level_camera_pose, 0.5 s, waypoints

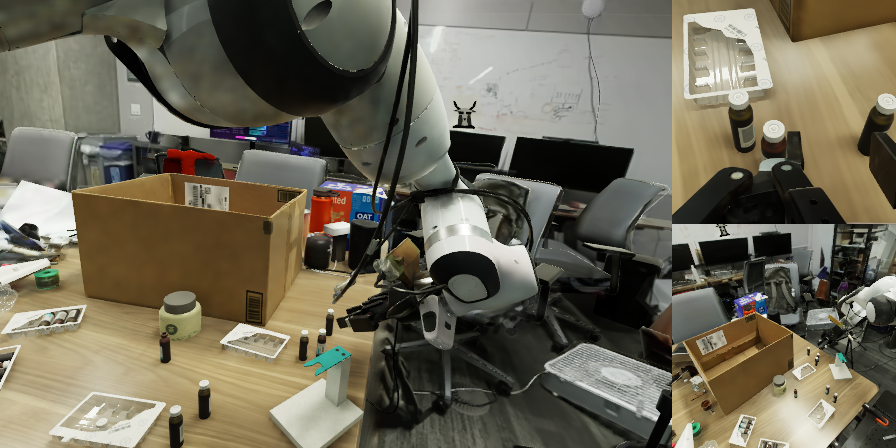R 57 360 598, -74 54 39, 46 0 89, 37. Camera 449, 2 27 96, 100 -9 0
R514590399426554539546500589037

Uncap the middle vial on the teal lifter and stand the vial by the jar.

R511601393426560532540500592038
